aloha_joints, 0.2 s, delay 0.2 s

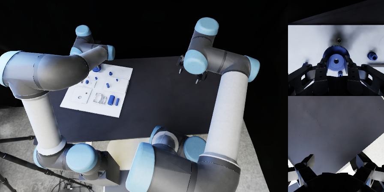R joints -205 -118 116 -88 -90 19, 323 -254 313, 0 0 -100, -69 -73 0, 85. L joints -191 -63 99 -126 -90 4, 622 270 70, 0 0 -100, -26 -97 0, 31. Camera -166 -8 1007, 49 -3 -87, -6 -100 0
[-3.328, -1.105, 1.734, -2.200, -1.567, 0.076, 0.36, -3.577, -2.053, 2.021, -1.539, -1.576, 0.323, 1.00]

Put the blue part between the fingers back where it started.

[-3.489, -1.113, 1.747, -2.208, -1.566, -0.085, 0.00, -3.577, -2.053, 2.021, -1.539, -1.576, 0.323, 1.00]
